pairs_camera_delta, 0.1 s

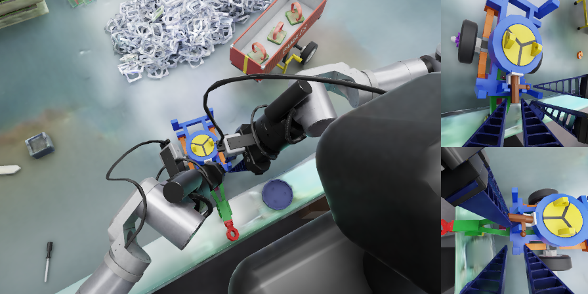R 23 46 846, -59 49 64, -34 -87 35, 27. L -20 69 828, 24 -18 96, 75 -59 -29, 23. Camera 918, 0 -35 -94

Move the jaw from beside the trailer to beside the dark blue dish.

R: position x=+15 y=-13 z=-17 rotation rx=+0.2 ry=-0.1 rz=+0.0 grip=+1 | L: position x=-5 y=+4 z=-22 rotation rx=-0.1 ry=+0.0 rz=+0.0 grip=+1
